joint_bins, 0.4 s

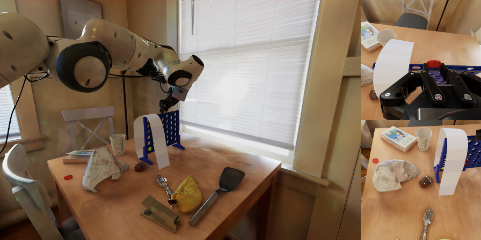R joints -3 57 16 -47 32 107 82, 794 232 268, 2 71 -71, 100 5 8, 30. Camera 174 -503 434, 70 68 -23, 70 -71 0

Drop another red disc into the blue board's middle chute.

128 128 128 129 128 128 128 0
